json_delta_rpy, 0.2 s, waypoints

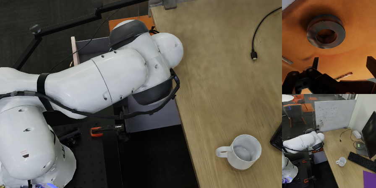R 518 -328 -171, 45 -26 -85, 53 85 2, 87. Camera -329 -210 1121, 47 -7 -88, -16 -99 0

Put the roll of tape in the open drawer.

{"arm": {"position": {"x": -53.1, "y": 8.8, "z": 23.2}, "rotation": {"roll": 0.2, "pitch": 3.9, "yaw": -1.5}}}
